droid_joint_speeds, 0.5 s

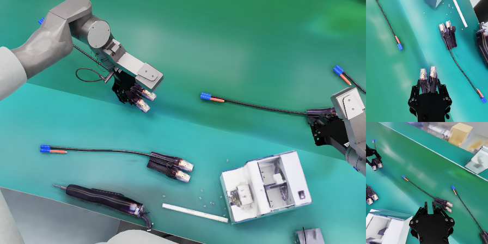R joints 8 42 5 -118 -2 64 60, 457 -248 172, 57 41 -71, 63 -77 6, 15. L joints -98 43 120 -76 -32 -2 -67, 455 199 76, -13 -32 -94, -93 38 0, 54. Camera 108 -16 1061, 29 7 -95, 25 -97 0

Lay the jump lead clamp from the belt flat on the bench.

[0.40, 0.21, -0.49, -0.02, 0.14, 0.08, 0.10, 0.81, -0.16, 0.29, 0.17, -0.34, -0.06, 0.24, 0.17, 0.48]
